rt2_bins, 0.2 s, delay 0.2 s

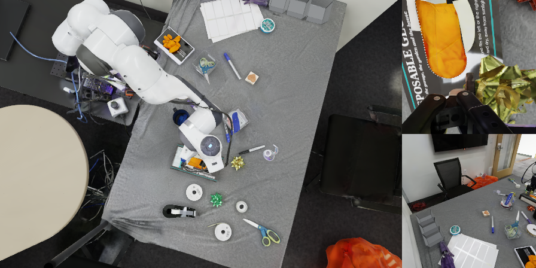R 612 -310 118, 1 -2 -100, 15 99 -2, 56. Camera 601 -371 1312, -4 12 -99, 96 30 0

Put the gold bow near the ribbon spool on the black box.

0 132 118 124 127 128 115 211
